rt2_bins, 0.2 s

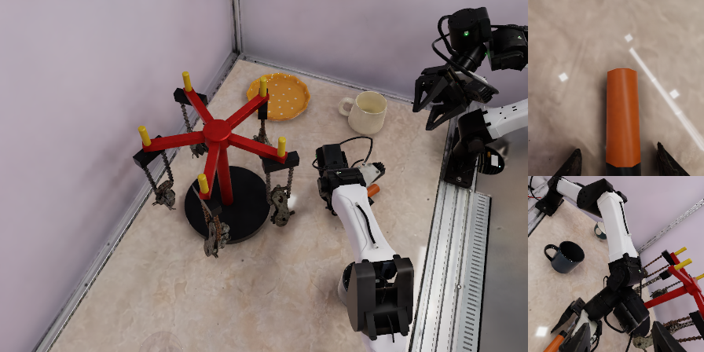R 163 -206 300, 25 93 -26, 73 0 68, 48. L 229 -143 15, -31 -50 -81, -87 50 2, 59. Camera 242 413 885, 23 -50 -83, -91 -41 0

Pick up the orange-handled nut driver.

0 128 128 128 128 128 128 126 128 127 129 127 129 128 99
